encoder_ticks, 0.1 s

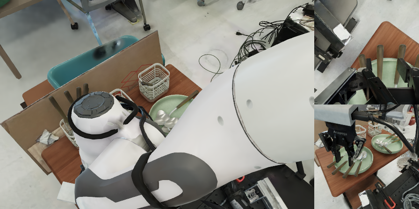R joints -14 14 37 -134 3 142 72, 448 233 121, -13 16 -98, 79 61 0, 46. Camera 236 252 822, 42 -35 -84, -64 -77 0
1892,2204,2469,525,2085,3661,2868,46

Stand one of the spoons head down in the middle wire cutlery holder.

1895,2220,2464,535,2071,3665,2869,45
